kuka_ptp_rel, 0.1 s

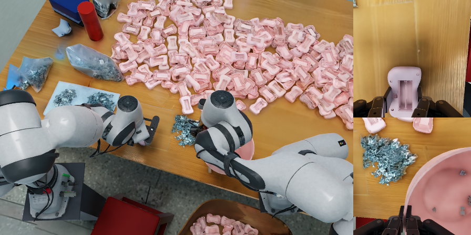R joints 17 -46 57 -163 51 124 47, 119 -155 154, -2 6 -100, -28 -96 -5, 7. L joints 56 -17 -126 -153 -37 159 72, 187 122 17, 0 1 -100, -95 31 0, 42. Camera -264 -29 1292, 39 -2 -92, -2 -100 1

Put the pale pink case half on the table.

R: PTP_REL {A1 -2.41, A2 -0.17, A3 -0.61, A4 -0.55, A5 -0.36, A6 0.06, A7 0.92}
R: GRIP(0.0)
L: GRIP(32.0)
